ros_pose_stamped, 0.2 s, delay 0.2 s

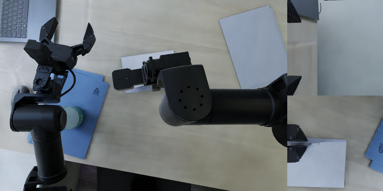R 380 -37 78, -5 5 -100, 98 17 -4, 8. L 587 226 133, 95 -16 -28, -17 -99 0, 108. Camera 302 -4 718, 5 0 -100, 0 -100 0
right_pose: {position: {x: 0.3800, y: -0.0373, z: 0.0782}, orientation: {x: -0.643, y: -0.765, z: -0.002, w: 0.036}}
right_gripper: {position: 0.0082}
left_pose: {position: {x: 0.5866, y: 0.2256, z: 0.1327}, orientation: {x: 0.797, y: -0.068, z: 0.599, w: 0.050}}
left_gripper: {position: 0.1078}

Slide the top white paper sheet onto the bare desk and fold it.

right_pose: {position: {x: 0.3705, y: -0.0405, z: 0.0470}, orientation: {x: -0.644, y: -0.763, z: 0.019, w: 0.050}}
right_gripper: {position: 0.0000}
